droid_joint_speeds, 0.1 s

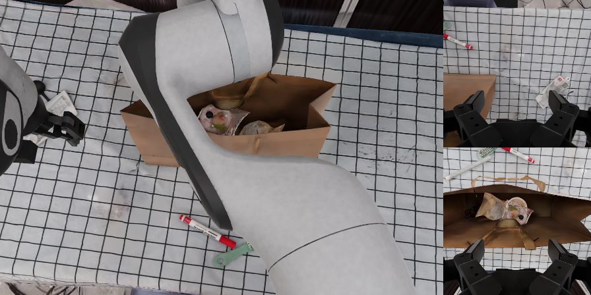R joints 64 15 -39 -90 10 102 157, 539 74 373, 0 0 -100, -5 100 0, 85. L joints 16 -29 -4 -136 -2 107 145, 390 331 369, -1 0 -100, -5 100 0, 85. Camera 187 18 1095, 29 4 -96, 12 -99 0

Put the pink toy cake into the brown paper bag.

done
